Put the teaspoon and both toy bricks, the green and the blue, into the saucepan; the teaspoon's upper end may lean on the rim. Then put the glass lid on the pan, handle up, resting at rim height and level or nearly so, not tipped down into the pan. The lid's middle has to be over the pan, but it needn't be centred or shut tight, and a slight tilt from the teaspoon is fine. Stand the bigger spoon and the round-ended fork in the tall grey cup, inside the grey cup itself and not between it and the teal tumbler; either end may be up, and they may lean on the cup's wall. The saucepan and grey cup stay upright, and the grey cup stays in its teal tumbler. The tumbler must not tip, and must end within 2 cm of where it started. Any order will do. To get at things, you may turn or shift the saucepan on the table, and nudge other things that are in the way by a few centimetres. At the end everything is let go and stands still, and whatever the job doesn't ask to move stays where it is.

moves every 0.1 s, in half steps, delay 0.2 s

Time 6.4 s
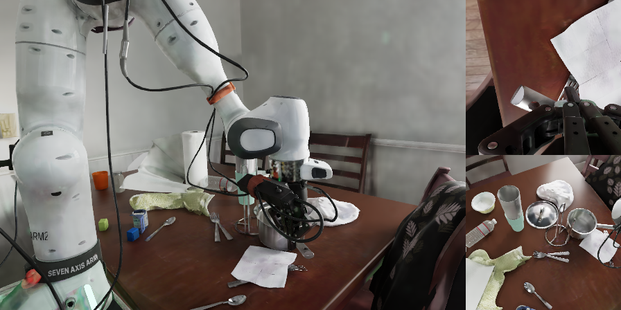C512 R532593399502600500439501579000e442451391

R508502498500500506500
R506500498498500506500
R504500500498500506500
R504500500498500506500
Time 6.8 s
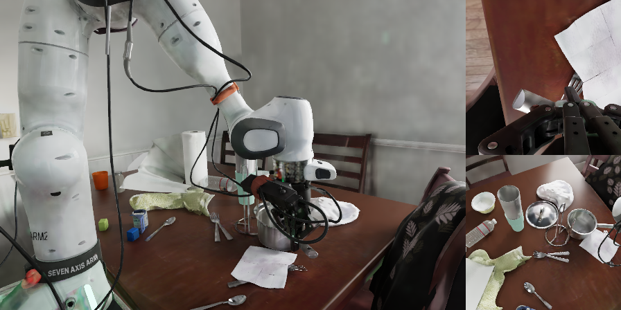C512 R533594398502600500439501579000e443452391

R504500500
hold
hold
hold
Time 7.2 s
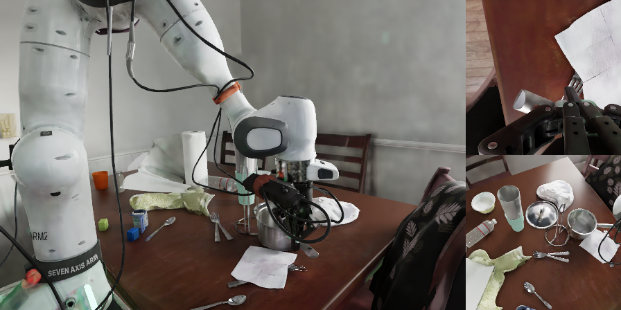C512 R534594398500600500439500579000e444452392

hold
hold
hold
hold
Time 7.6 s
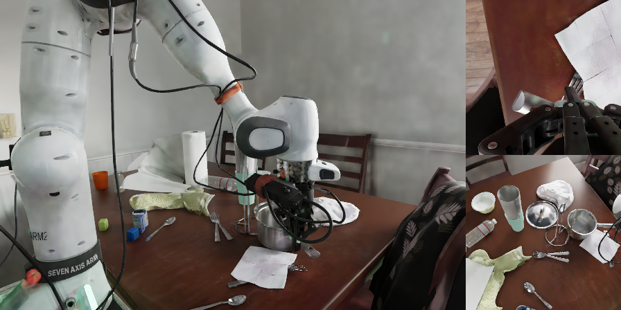C512 R534594398500600500438500579000e444453392

hold
R498450500500496500500
R498402500500492500500
R500378506502478500500
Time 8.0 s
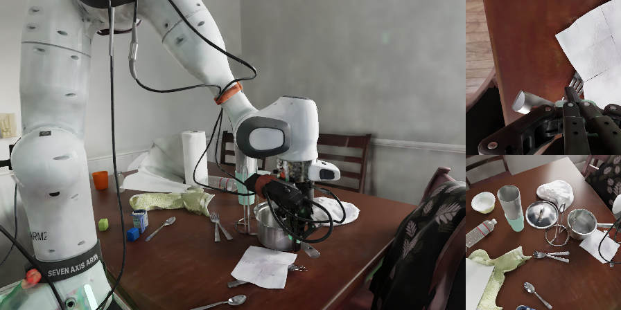C512 R534594398499600499438500578000e443452391

R499370510504466498500
R495388520504454498540
R494410530502448498540
R497446552502444500540
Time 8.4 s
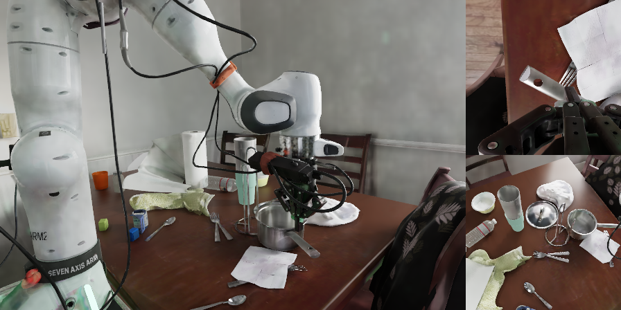C512 R536575400500600498425501566007e436449387

R502472572502442500535
R505508576502442502526
R506532568502442502517
R509554548502442502509
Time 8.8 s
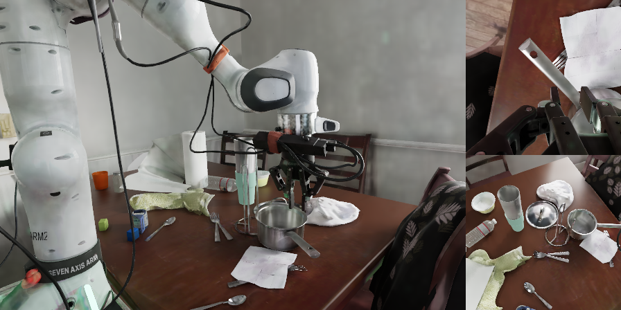C512 R536570407501600499411502546037e433448386

R512568531502442502500
R515572519504442500500
R515574513504444500500
R515566511506446498500
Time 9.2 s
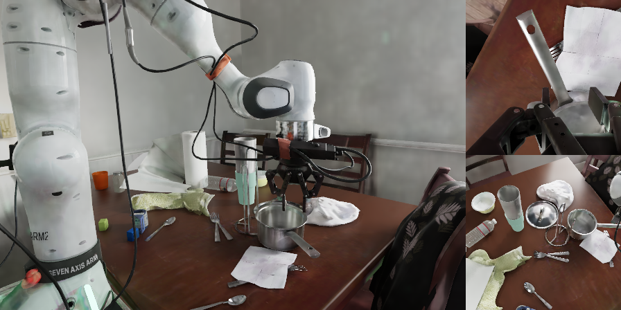C512 R535577412499600498402499519046e437450390

R515558509506448498500
R514562507506464496500
R512568507506480496500
R512566507506490496500
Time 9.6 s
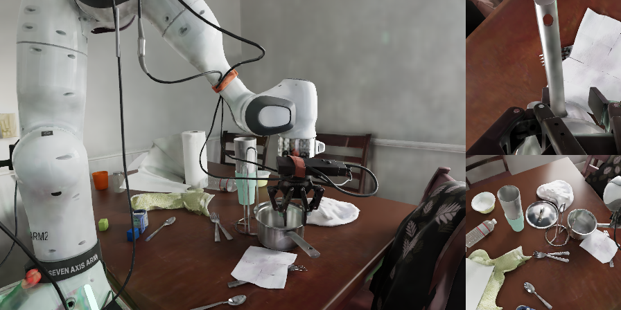C512 R536587412498600498400498493046e443453394

R508560508504494496500
R508542508504496496500
R508522508504498496500
R510508507506498496460
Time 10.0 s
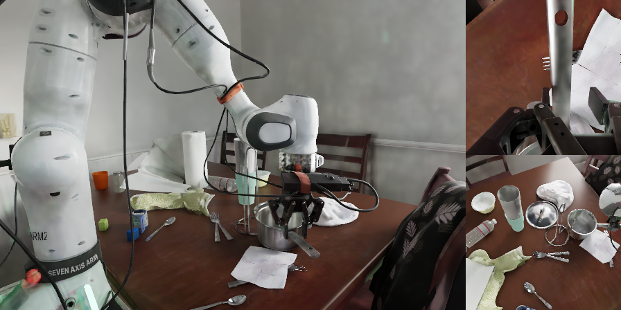C512 R536595412497600498401497490046e447455396

R510500507506500494460
R510500507506500494460
R508502508506498496466
R504502506504498496475
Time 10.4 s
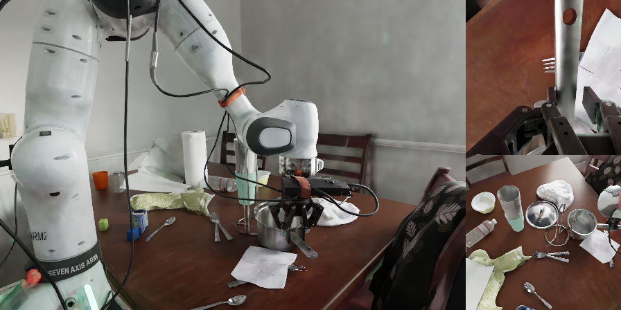C512 R537596412498600498401498490025e449456396

R502502506504500496475
R502502504502500498475
hold
hold
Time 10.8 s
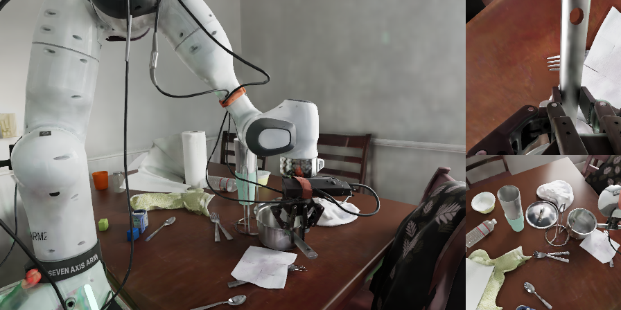C512 R537596412499600500401499489026e449456396

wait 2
R508500502500504500490
R518500501500508500490
R534500500500514500490
R546500499498520500490
R546500499498518500490
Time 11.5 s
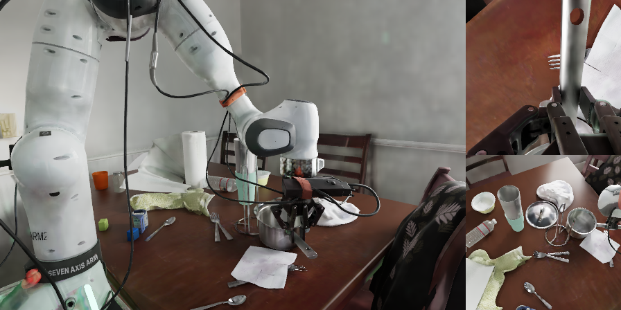C512 R538596413500600501400500492026e449456397

R548500499498518500490
R546500497498516502490
R542498496496516502490
R538498496496516504490
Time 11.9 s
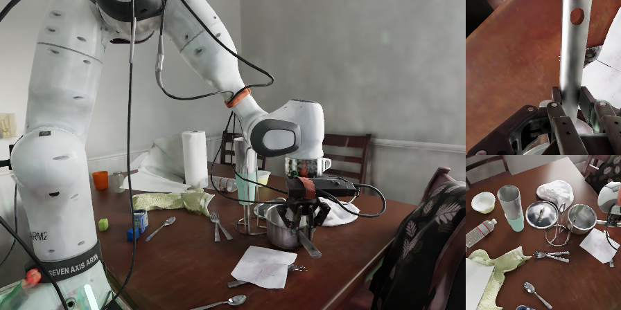C512 R543596413501600501400501497026e451457398

R534498496496514504490
R532498494496514504490
R532498494498514504490
R528498492498512506490
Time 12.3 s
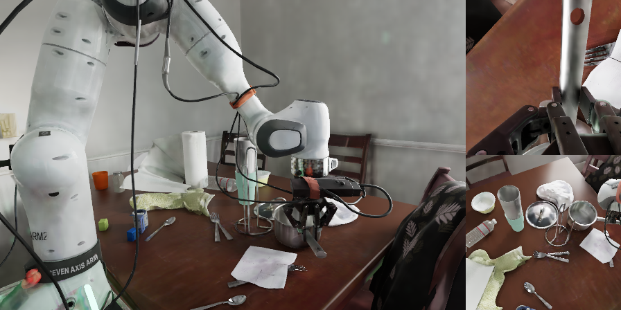C512 R547596414502600501400502502025e453459399

R522498493496510506490
R516498493496508506490
R512498493496508506515
R510496493496506506515
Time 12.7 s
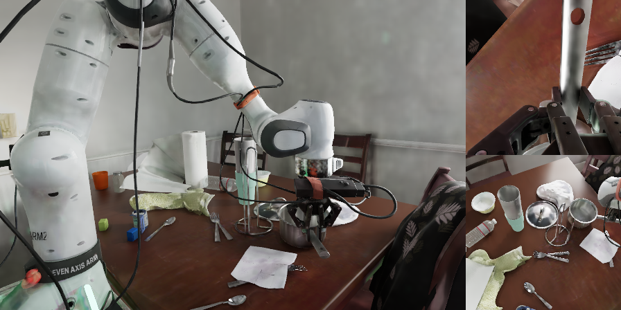C512 R549596414502600501400502505025e455460399

R508496492496506506515
R506498492496504504508
R501498490
R498498492
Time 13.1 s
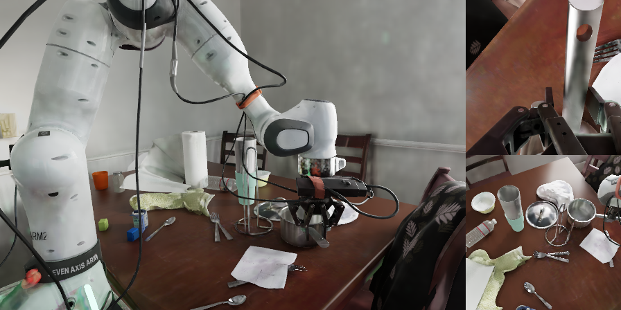C512 R550596414501600501400501508040e456461399

R496498496
R496498498
R496498500
R496498500
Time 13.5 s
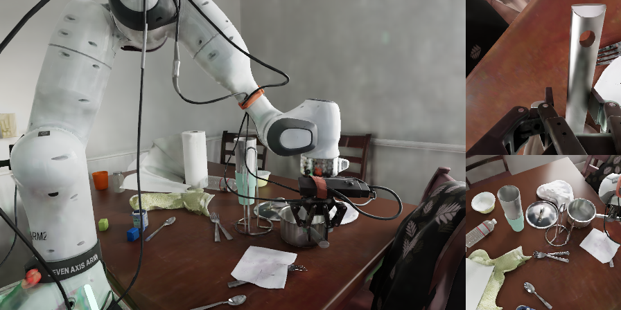C512 R550596413500600500400500508040e456461400

hold
hold
hold
hold
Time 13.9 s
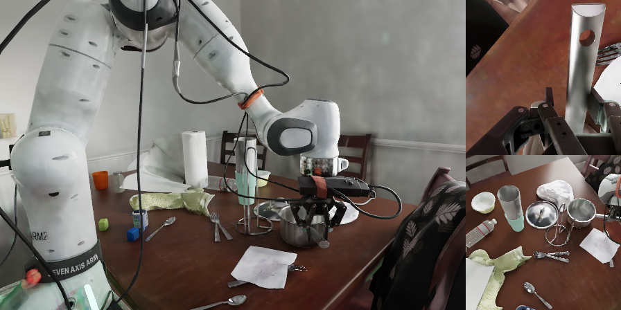C512 R550596413500600500400500507040e456461400

hold
hold
hold
hold
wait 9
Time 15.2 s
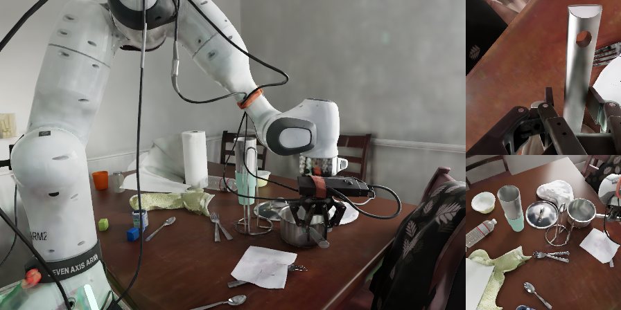C512 R550596413500600500400500508040e455460399

hold
R496454496500504500500
R489406491500508502500
R460388472498524504500
R433384454496538506500
R415412445496546506488
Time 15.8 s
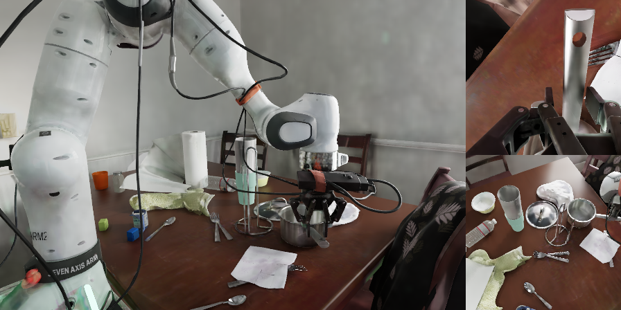C512 R550588411500600499401500511040e451457397

R404442444496548506488
R403470448496550506490
R403488450494550508500
R407504453494552508500
